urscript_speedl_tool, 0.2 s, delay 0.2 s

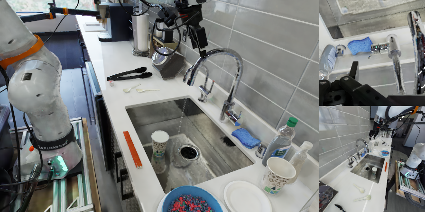R 159 244 721, 35 94 5, -16 0 99, 88. Camera 631, 3 56 83, 100 -6 0

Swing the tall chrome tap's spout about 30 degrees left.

speedl(in_tool([-0.028, 0.078, 0.081, -0.02, -0.16, -0.02]), a=5)
rq_move(1)
